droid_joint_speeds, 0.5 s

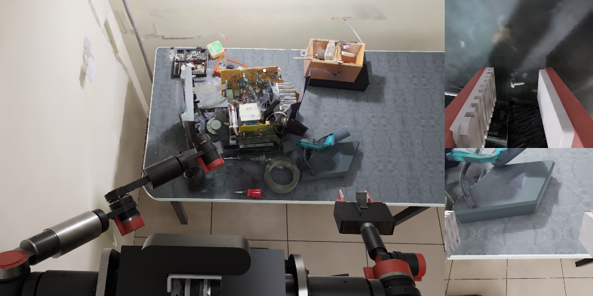R joints 66 -70 -70 -135 27 64 1, 308 -415 201, 76 -2 -65, -1 -100 2, 70. L joints -127 -118 149 -33 -10 74 103, 470 50 19, 15 5 -99, -30 95 0, 24. Camera -39 -47 1383, 38 2 -92, 2 -100 -1

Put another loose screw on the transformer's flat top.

[0.00, 0.00, 0.00, 0.00, 0.00, 0.00, 0.00, 0.00, -0.02, -0.02, -0.01, 0.09, -0.01, -0.06, 0.02, 0.66]
